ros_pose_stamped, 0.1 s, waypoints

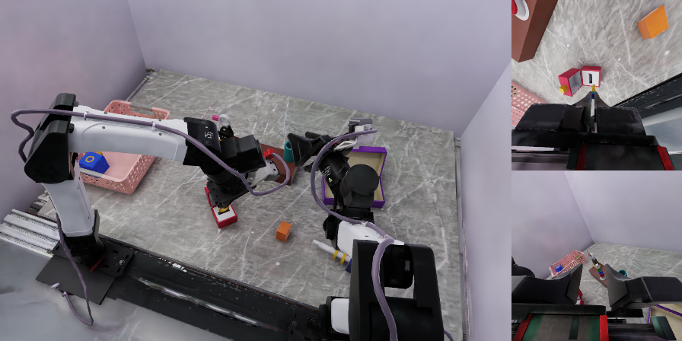R 323 -126 258, 70 66 26, 71 -61 -36, 48. L 194 16 105, 29 -11 -95, -71 -69 -14, 7. Camera -211 -204 799, 59 21 -78, 33 -95 -1
right_pose: {position: {x: 0.3233, y: -0.1259, z: 0.2577}, orientation: {x: -0.597, y: -0.111, z: -0.669, w: 0.429}}
right_gripper: {position: 0.0482}
left_pose: {position: {x: 0.1944, y: 0.0156, z: 0.1050}, orientation: {x: -0.905, y: 0.394, z: -0.160, w: 0.007}}
left_gripper: {position: 0.0066}

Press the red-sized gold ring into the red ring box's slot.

right_pose: {position: {x: 0.3234, y: -0.1264, z: 0.2492}, orientation: {x: -0.604, y: -0.105, z: -0.663, w: 0.429}}
right_gripper: {position: 0.0485}
left_pose: {position: {x: 0.2079, y: 0.0218, z: 0.0861}, orientation: {x: -0.892, y: 0.400, z: -0.205, w: 0.054}}
left_gripper: {position: 0.0000}
